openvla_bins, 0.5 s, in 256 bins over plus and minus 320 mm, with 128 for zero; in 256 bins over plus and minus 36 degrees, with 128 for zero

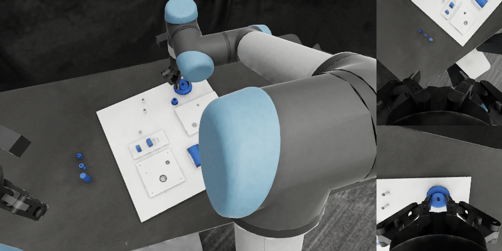R -18 -143 872, 0 43 90, 89 -41 20, 31. L -293 129 463, 0 45 89, 91 37 -19, 85. Camera 774, 0 -43 -90

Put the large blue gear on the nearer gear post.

128 126 124 128 128 128 0 128 128 128 128 128 128 254
